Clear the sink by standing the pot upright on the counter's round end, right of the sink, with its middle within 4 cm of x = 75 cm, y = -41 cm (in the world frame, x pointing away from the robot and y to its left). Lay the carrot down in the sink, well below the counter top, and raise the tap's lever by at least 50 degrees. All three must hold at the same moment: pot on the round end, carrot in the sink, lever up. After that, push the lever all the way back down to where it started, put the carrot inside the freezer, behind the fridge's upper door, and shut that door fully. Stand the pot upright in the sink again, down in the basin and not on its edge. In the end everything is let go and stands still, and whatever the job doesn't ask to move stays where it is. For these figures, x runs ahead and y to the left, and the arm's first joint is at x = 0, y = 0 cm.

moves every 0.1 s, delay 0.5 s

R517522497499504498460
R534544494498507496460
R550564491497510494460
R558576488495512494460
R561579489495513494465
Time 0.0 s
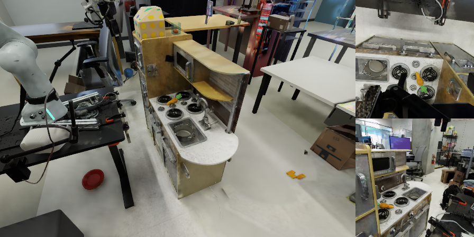C539 R417565494503600507452495588088e307485441

R561578490495513494475
R562576492496513493486
R562575492496513493500
R563574493496513493500
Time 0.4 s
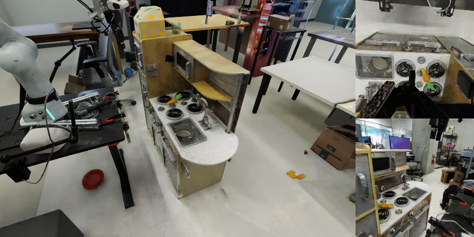C539 R428578492510599506458499591055e315484445

R565573494496513493500
R567574495497513493500
R569575495497513493500
R570577493497513493500
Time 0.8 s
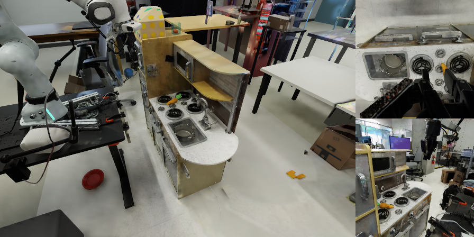C539 R444602488517599499470506595030e335484451

R571577493496513493500
R571578495496513492500
R572578496496512491500
R573578496495512491500
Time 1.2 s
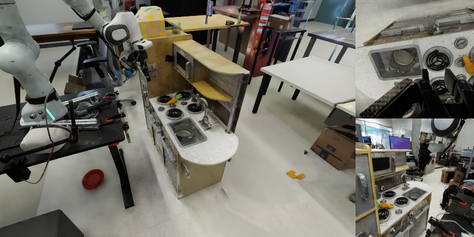C539 R460623485524597493483511598030e357491457

R573578495495512491500
R574578494495512490500
R575578494495511490500
R570572495496510490500
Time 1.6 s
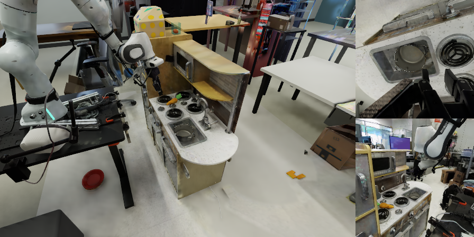C539 R476645482528595487497514599030e377507465

R565566497496510491500
R554552499497508492500
R544539500497506493500
R531523500497504495500
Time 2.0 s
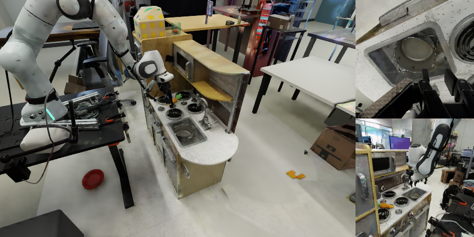C539 R493666479531593479511519598030e391528473

R522511500497503497500
R515503499498503498500
R511499499498503499500
R508499498498503499500
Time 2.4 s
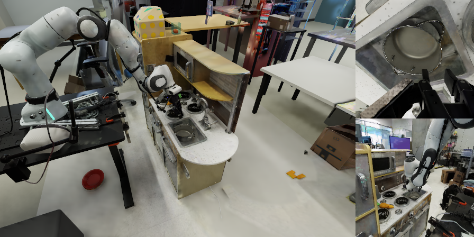C539 R506684477536590475519519596030e398549476

R506500497498503500500
R505501498
R503502499
R502501500
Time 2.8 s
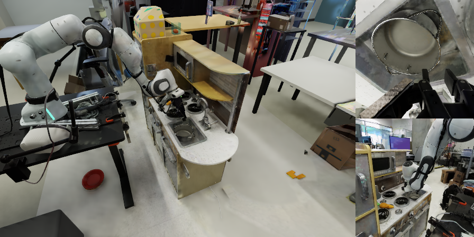C539 R510686478538589474520519596030e399556477

R500501499
hold
hold
hold
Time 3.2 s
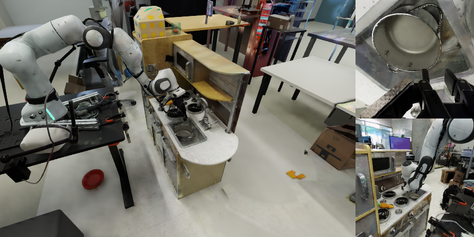C539 R511686477537589472523521595030e399557477

hold
hold
R498510501
R498519501
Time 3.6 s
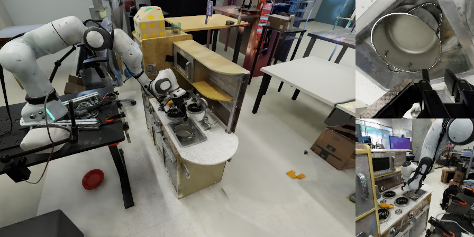C539 R512687477537588471523521595030e399559477

R497525502500501500500
R499523502
R501521502
R503517502
R504514501
R505513501
R504512500
R504512500
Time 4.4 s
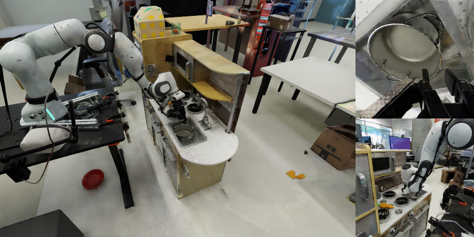C539 R510693477536589471524521595030e400563477

R504512499
R504510499
R504507499
R504504499
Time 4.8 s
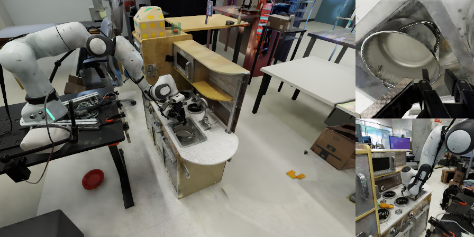C539 R510697478536589471524521595030e400567477

R503502498
R503501498
R502501498
R502501498
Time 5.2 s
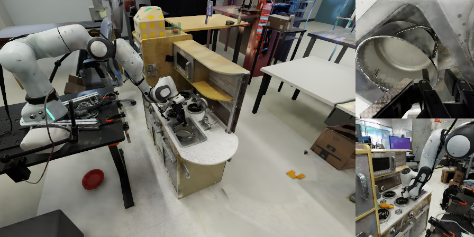C539 R510700478536588471523522595030e399570477

hold
hold
hold
R499501502
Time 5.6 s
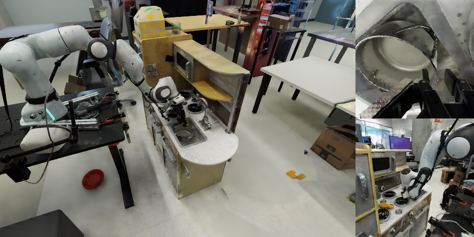C539 R511700478537588471524522595030e400571477

R499500502
R499500502
R499500502
R498500502
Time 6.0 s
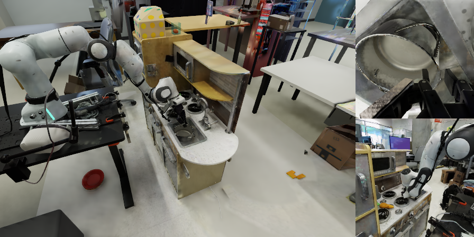C539 R511700477537588471524521595030e400571476

R499500501
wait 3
R499500500500500500470
R499500500500500500470
R499500500500500500472
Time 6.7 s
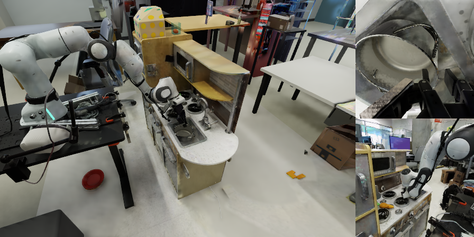C539 R511700478537588471524521595030e400571476

R499500499500500500483
R499500500500500500493
R499500500500500500493
R499500500500500500493
hold
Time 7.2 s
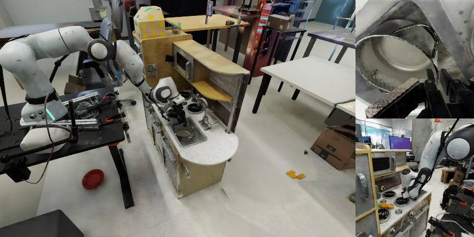C539 R511700478537588471524521595007e400571476

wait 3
R499479500
R499458500
R499438500
R498424502
R499429494495492502493
R498441484490485504494
R500460471484478507494
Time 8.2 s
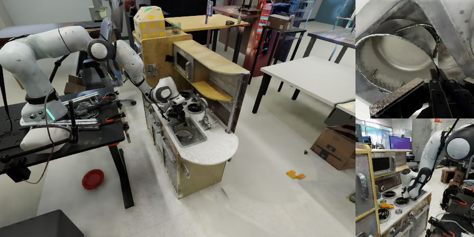C539 R511699477537588471524521595007e400568477

R504473462480473507494
R509480459478470508494
R513482458477469507494
R517482460478468507494
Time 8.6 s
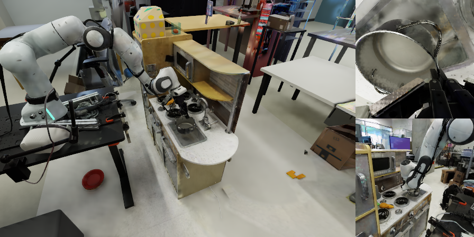C539 R515679478539587471520522595007e399556477

R519480462478467506494
R522479464478466506494
R524479465479465506494
R524479466479465506494
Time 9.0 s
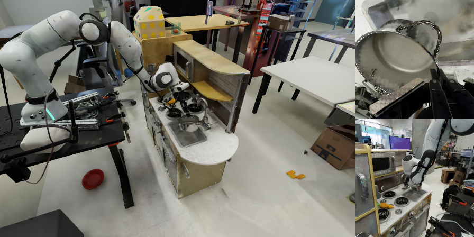C539 R516674468541584465492542591007e399550475

R525479467479465505494
R525479467479465505494
R526480467479465505494
R526484470479465505494
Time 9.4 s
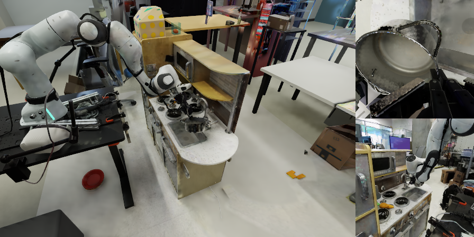C539 R520670456546579460462558572007e400550471

R526488472479465505494
R526496477479465505494
R525504481478464505494
R525515488478464505494
